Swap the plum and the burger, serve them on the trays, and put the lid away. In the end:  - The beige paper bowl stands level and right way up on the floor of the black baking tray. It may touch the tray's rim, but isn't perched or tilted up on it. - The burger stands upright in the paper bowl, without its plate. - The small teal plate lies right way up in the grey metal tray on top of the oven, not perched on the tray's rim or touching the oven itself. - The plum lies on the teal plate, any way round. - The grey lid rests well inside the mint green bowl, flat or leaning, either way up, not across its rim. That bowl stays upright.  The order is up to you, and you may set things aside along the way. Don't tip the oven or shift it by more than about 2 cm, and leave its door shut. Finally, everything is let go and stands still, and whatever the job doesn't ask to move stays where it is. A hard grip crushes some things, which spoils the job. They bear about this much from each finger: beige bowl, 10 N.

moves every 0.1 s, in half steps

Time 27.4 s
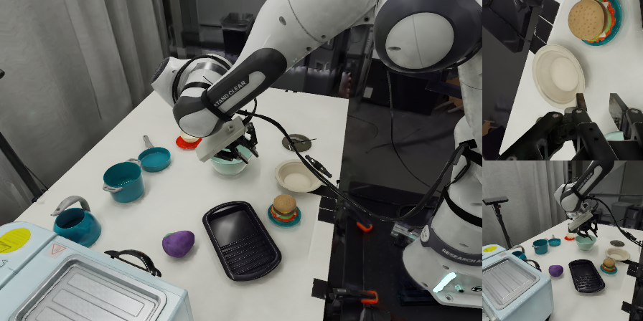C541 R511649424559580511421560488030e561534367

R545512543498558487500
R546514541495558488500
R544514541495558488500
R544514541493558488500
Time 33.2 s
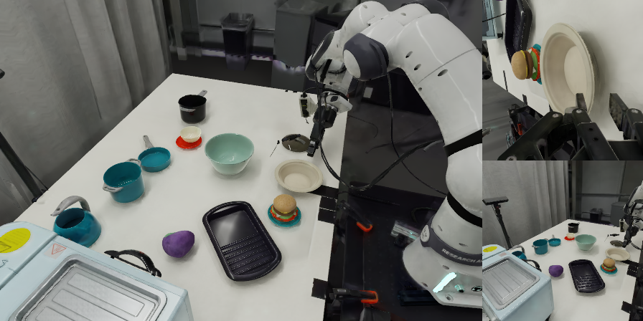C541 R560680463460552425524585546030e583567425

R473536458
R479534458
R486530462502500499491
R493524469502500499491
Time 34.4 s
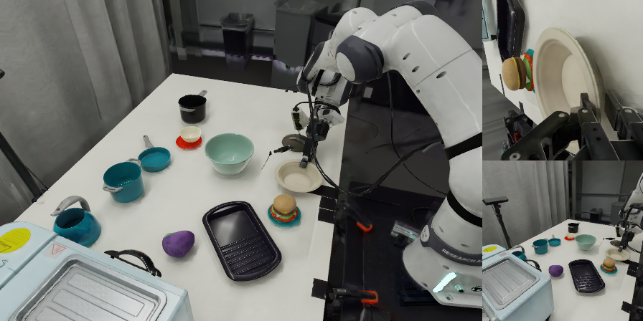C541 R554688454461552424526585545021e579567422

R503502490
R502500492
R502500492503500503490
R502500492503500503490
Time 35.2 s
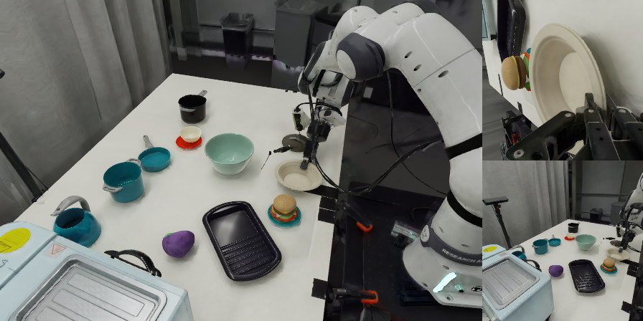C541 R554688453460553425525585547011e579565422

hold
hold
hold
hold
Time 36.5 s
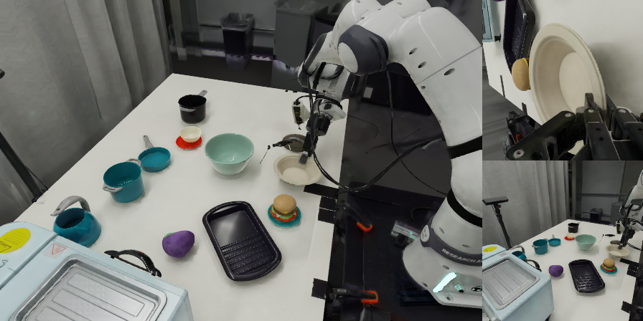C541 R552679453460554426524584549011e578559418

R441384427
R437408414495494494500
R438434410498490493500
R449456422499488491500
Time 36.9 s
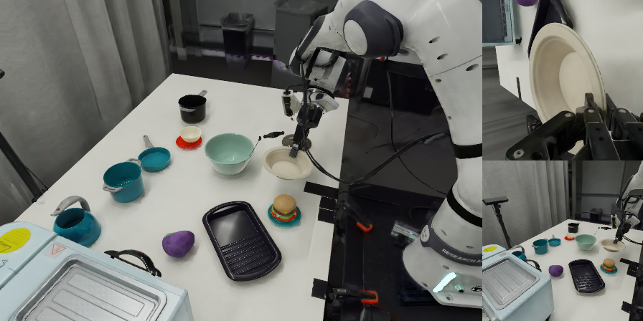C541 R542667445460553425521585548011e576548410

R451474427503480490500
R453480429505474489500
R457484437507472490500
R452486437507468490500
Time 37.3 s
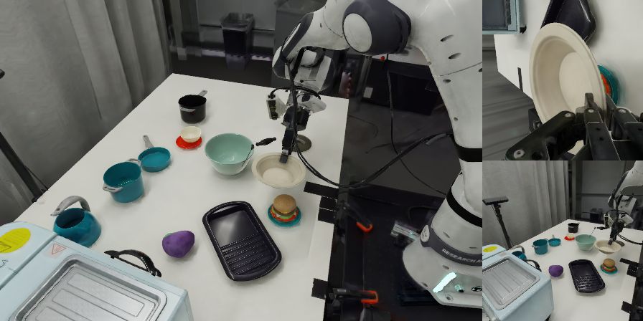C541 R533664434470554422517584552011e572544403

R448488436509466490500
R453490442509468490500
R451494441509466490500
R449496440509466490500
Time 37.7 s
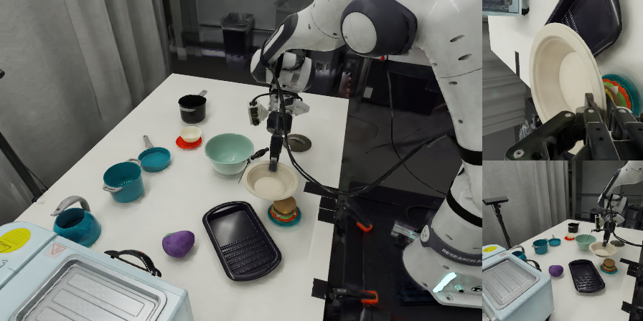C541 R523662422485558420507582557011e568542396

R453498448511468491500
R449502449511466493500
R447502448512466493500
R450504453511468493500
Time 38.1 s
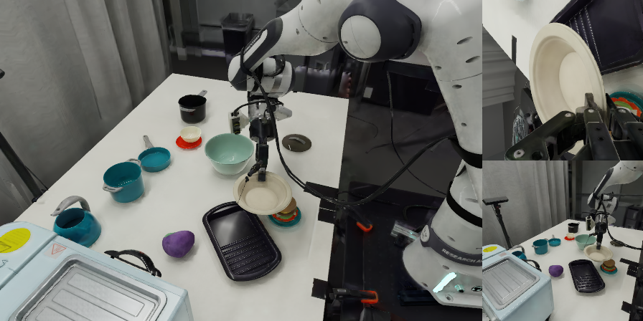C541 R516663412497560420499580560011e565541391

R450508451512466493500
R448512451512466493500
R451514454512468493500
R452522452512466493500
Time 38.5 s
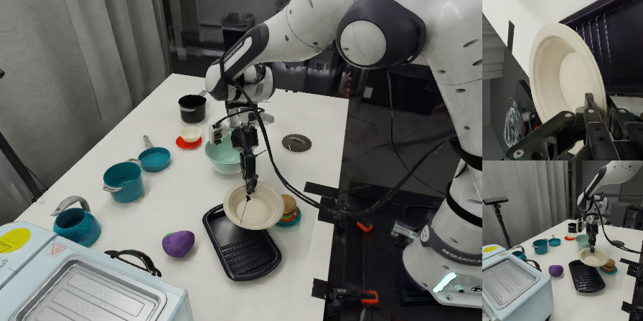C541 R507663401511564424487577563011e561542385

R454528452512466495500
R457532457512468495500
R468530474510476495500
R480532483508480494500
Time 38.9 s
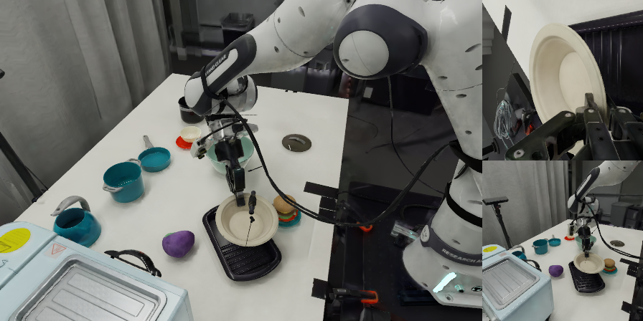C541 R502665392521567429478574563011e557543381

R490532491508484494500
R495532494507486496500
R497532495507488496500
R497528495506488495500
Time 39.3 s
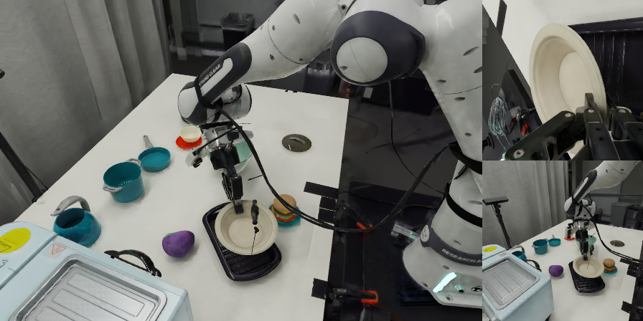C541 R501669388526568431474573563011e555545379

R497526495505490497500
R497524497505490497500
R499522498505490497500
R499522498505488497500
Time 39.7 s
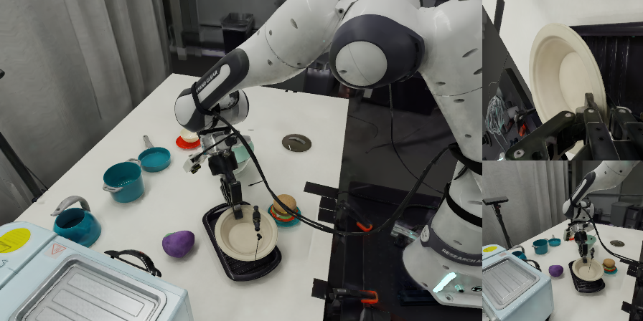C541 R500671386528568433473573563011e554546378

R499520502505490497500
R498516506504492499500
R499514510504494499500
R500512513502494499500
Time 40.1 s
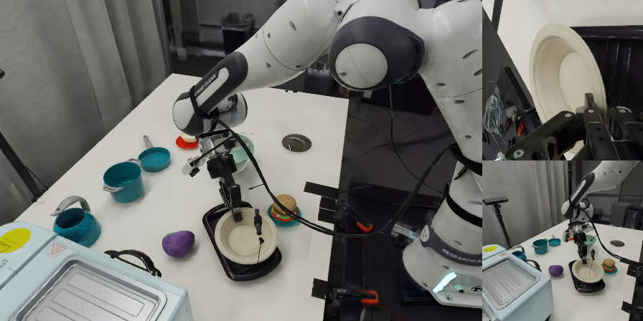C541 R500672384529569434471573563011e554546377

R500510513502494499500
R502510513502494499500
R499510510
R495508509
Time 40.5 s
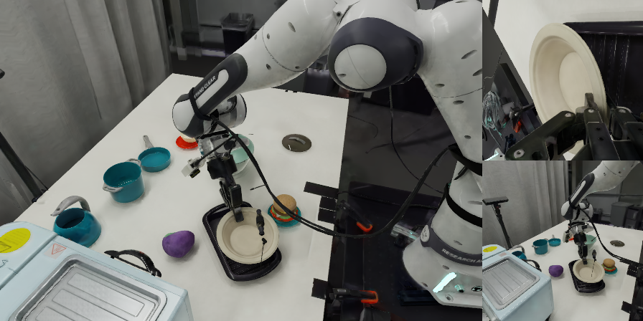C541 R501673385531570435470572563011e553547377

R496504507
R496502505
hold
hold
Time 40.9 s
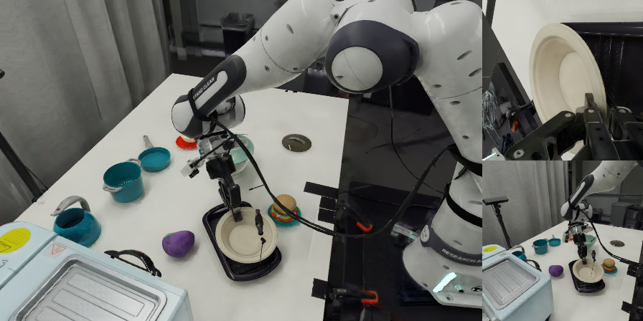C541 R500674386531570436470572563011e553548378

R501496496
R503496497
R503496497
R503496497
R503496497
R503496497
R503496497
R503496497
R503496497
R503496497
R503496497
R502496499
R502496499
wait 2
R500514500
R498526499
R496536499
R494542500
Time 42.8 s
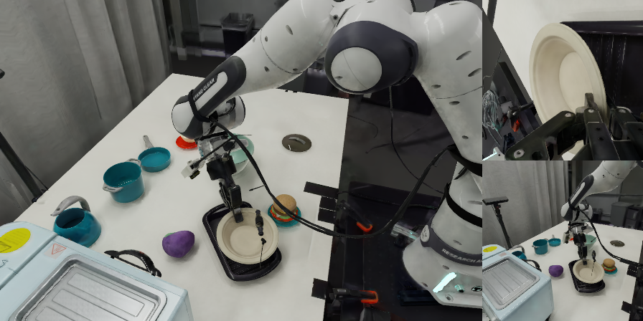C541 R501674386532569435471573562011e553548378

R491546501
R489546503
R484544505
R481544507
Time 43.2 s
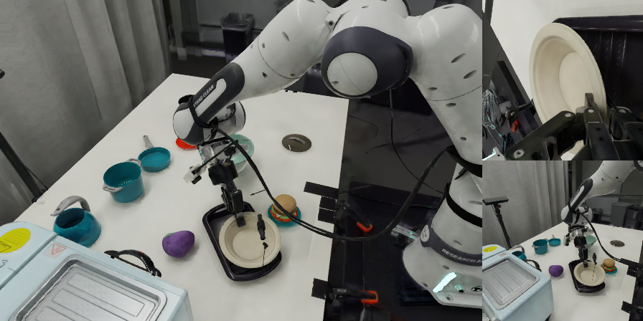C541 R502678385533568435472573562011e551550379

R479538508503502505500
R479538508503502505500
R479538508502502507500
R479534506502502507500
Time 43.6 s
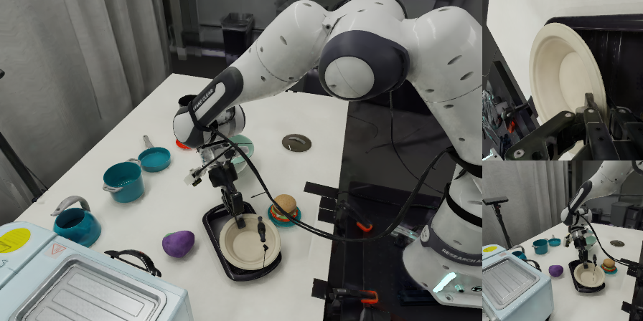C541 R502680385534568435472573562011e551551379

R479530506500502506500
R479526506500502506500
R477524506500502506500
R477522506500502506500
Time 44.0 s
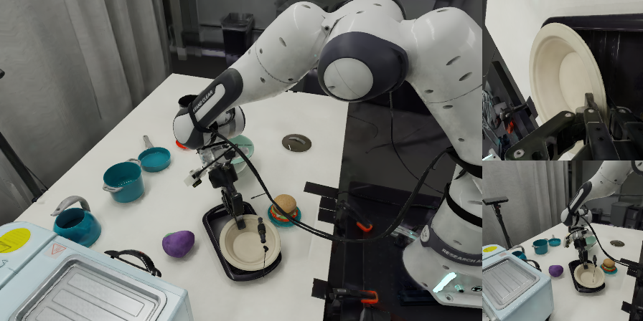C541 R502680385534569435472573563011e550552379

R479522506500504506500
R482520505500502506512
R489516503499502504512
R493510502499502502510
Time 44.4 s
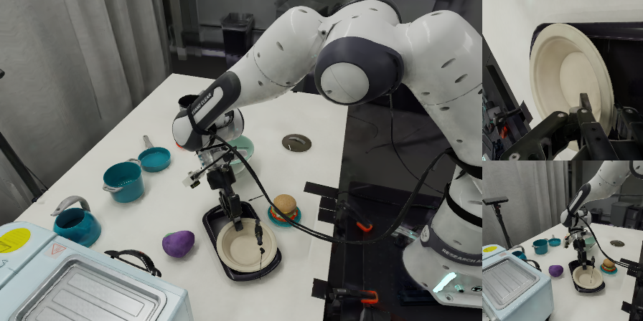C541 R500683386532569435471572563023e550553379

R496502501
hold
R500496500
R501496498
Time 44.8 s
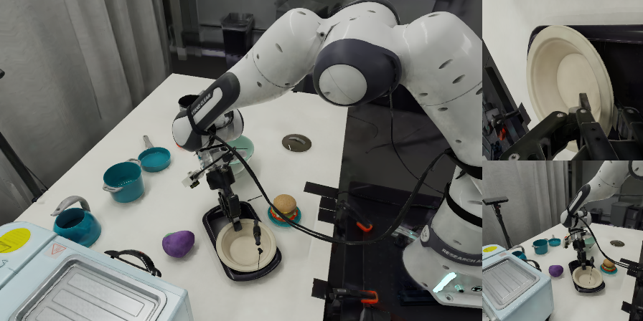C541 R499683386531569435471572563024e549554380

R502496499
R502496499
R502496499
R502496499
R502496499
R502496499
R502496499
R502496499
R502496499
R502496499
R502496499
R504498499
R505498497
R504500499
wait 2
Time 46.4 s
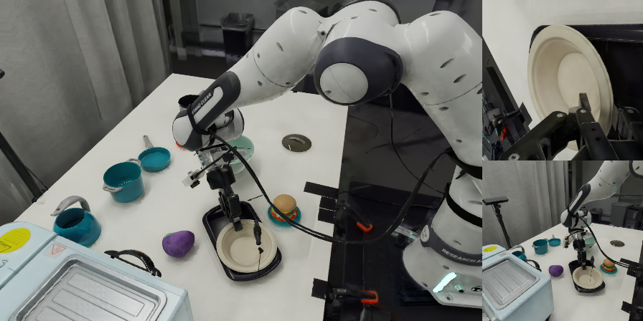C541 R500683386531569435471572563024e550553380

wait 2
R489472530
R478442558
R480422592508508502500
R487412617513516504500
R505424619516520503511
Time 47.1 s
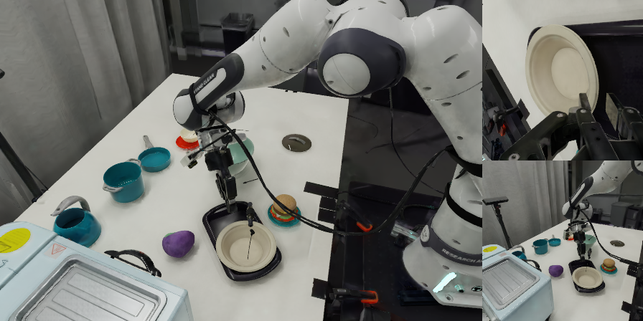C541 R496676396526572436471569567024e552551382

R520438606516520501511
R529456588515518500509
R537472578517518499500
R541482579519518500500
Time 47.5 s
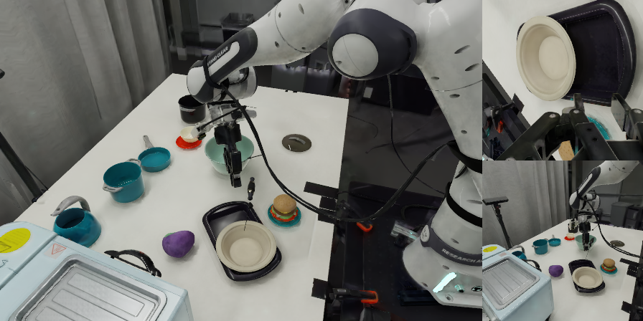C541 R499666413515578439478563575035e558545385

R539486577521518500500
R544488581521520500500
R546488583521520500500
R546490581521520500500
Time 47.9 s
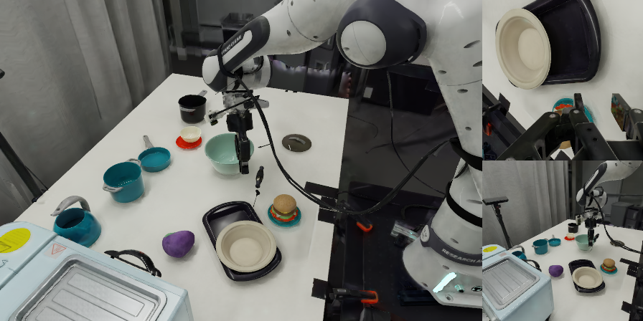C541 R505665425508583445486555582035e562541385

R550492582521520498500
R553494581521520498500
R549496578520518498500
R551496578520520498500
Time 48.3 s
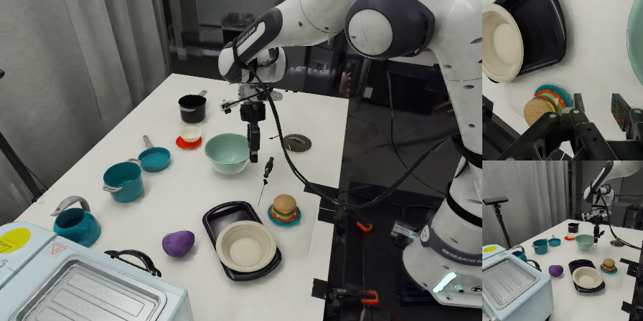C541 R512664437502588452495548588035e566537386

R553498581522520496500
R551498578522520496500
R553500579520520496500
R553500579520520496500
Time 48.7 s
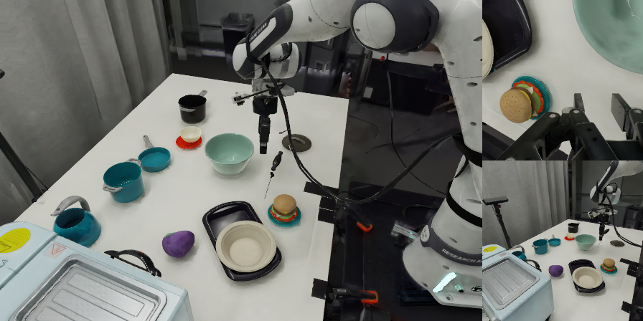C541 R520664449497592461505539592035e568536387

R553500579520518496500
R553502581520518496500
R554504582521520494500
R551504578521520494500
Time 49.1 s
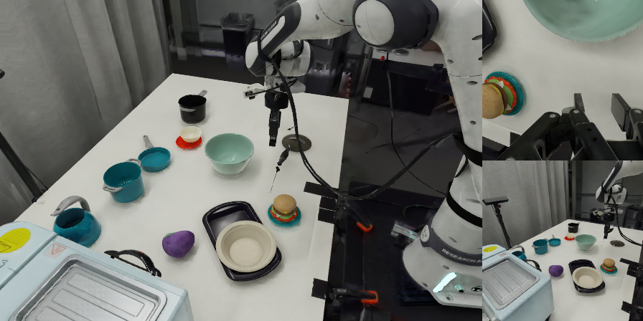C541 R528665461495595470516531594035e570535389

R553506579521520494500
R553508581521520494500
R551508578519518493500
R550512582519520493500
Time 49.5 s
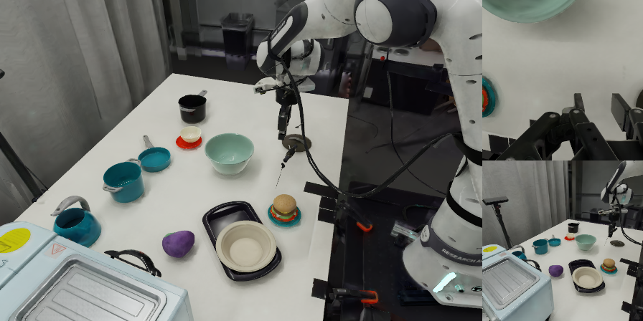C541 R537666471494598479526522594035e571535391

R551518585519520491500
R549522584519520491500
R549530586520520489500
R548534584519520491500
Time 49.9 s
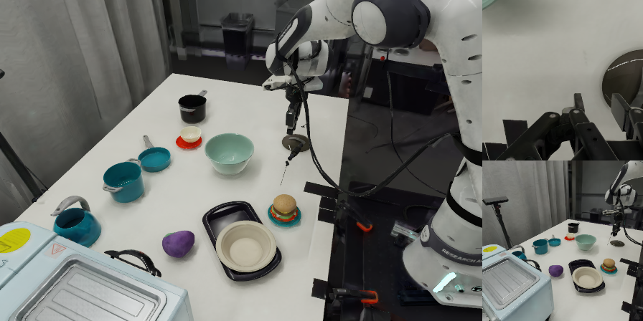C541 R546668481495599488537513592035e572536393

R542534580517518491500
R528528565515514492500
R517532555512510493500
R506532550512508495500
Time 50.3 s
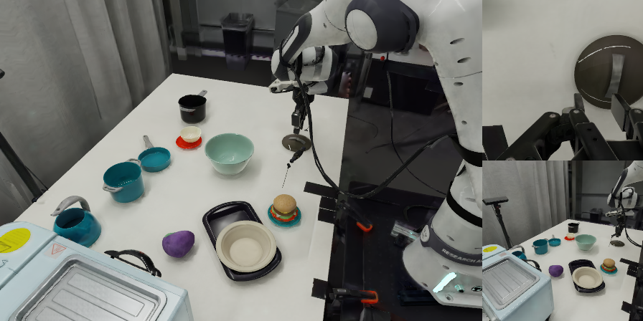C541 R552672487497600493544507590035e571539395

R502534547510508495500
R501532544509506497500
R498530541507506496500
R496526541507504496500
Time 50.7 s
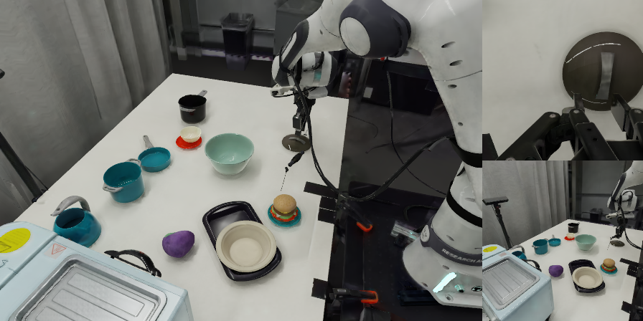C541 R555676490499600496548504588035e569542397

R493522538507504498500
R491522537507502498500
R491522535507502498500
R489518534507502498500
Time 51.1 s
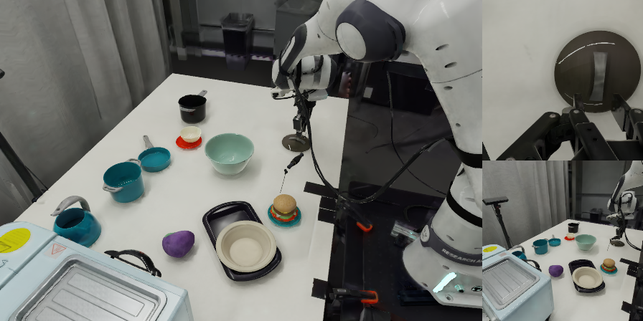C541 R557678492500600498550502587035e568543398

R487514529
R485512527
R484508526
R482508524
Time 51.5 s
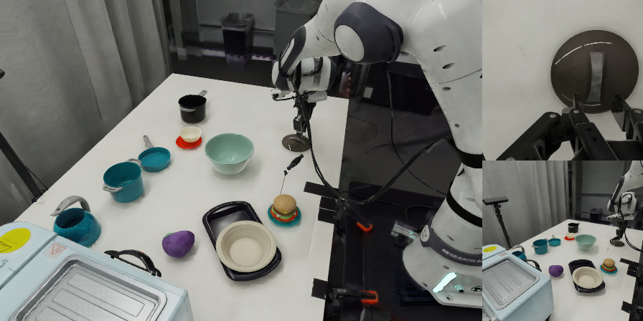C541 R557679493501600499550501586035e567544398

R482506524
R485508521
R491508516
R495506509
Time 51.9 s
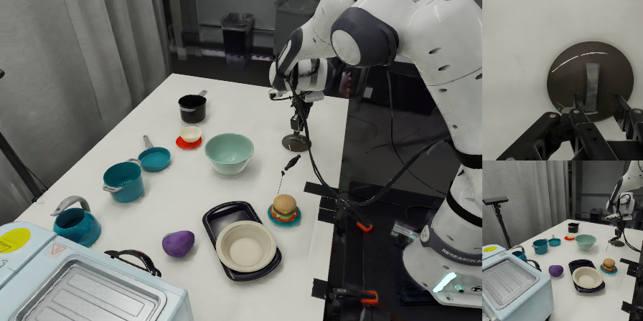C541 R555680495501600500550499587035e566546399

R499502504
hold
R501496498
R501496496
R501496496
R499496496
R499496496
R499496496
R499496496
R499496496
R499496496
R499496496
R499496496
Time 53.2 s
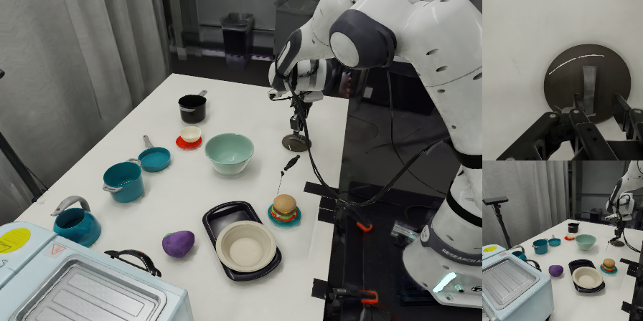C541 R555680496501600501550499587035e566547399

R502498494
R502500494
R502500494
R501500496
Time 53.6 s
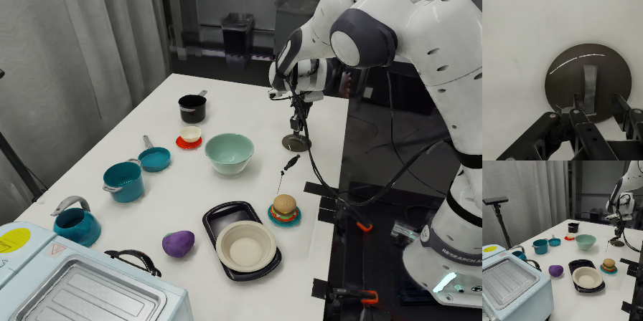C541 R555680496501600501550499587035e566547399

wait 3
R501514498
R503524497
R502532499
R503534503
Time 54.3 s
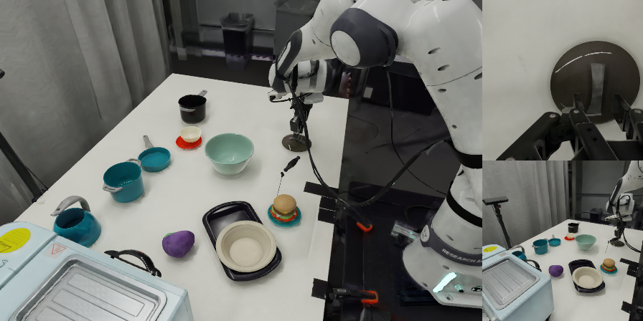C541 R554681494500600499550500587035e566547399

R505536510
R506536514
R505536516
R505530516
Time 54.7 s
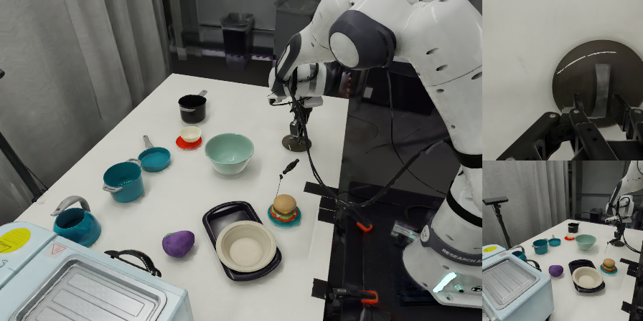C541 R555684493500600499551501586035e566548400

R505530518
R502530520
R502526520
R502522520
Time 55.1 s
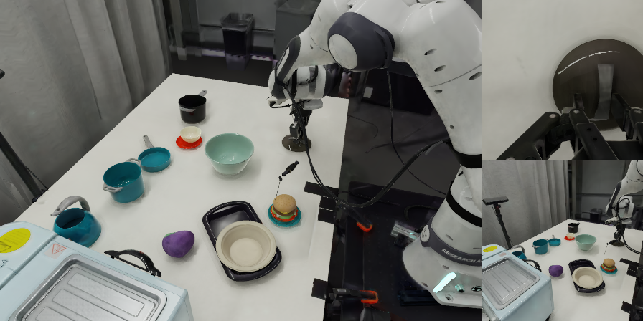C541 R555686493500600499551501586035e565549401

R502518521
R502516521
R502516521
R502516521
